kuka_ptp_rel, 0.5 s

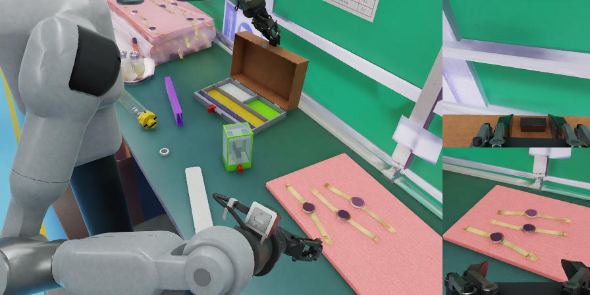R joints 83 -73 -85 116 4 -29 -78, 297 -467 186, 76 28 -59, 37 -93 4, 89. L joints -11 -58 38 -71 -118 41 -66, 727 213 220, 57 10 -82, 17 -98 0, 46. Camera -64 -776 793, 38 65 -66, 87 -50 0

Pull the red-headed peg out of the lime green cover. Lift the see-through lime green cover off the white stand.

R: PTP_REL {A1 -2.57, A2 5.46, A3 2.54, A4 -0.73, A5 7.30, A6 2.37, A7 -5.09}
R: GRIP(73.1)
L: PTP_REL {A1 -0.60, A2 2.50, A3 -1.36, A4 -7.93, A5 -5.93, A6 -1.25, A7 -7.97}
L: GRIP(46.2)
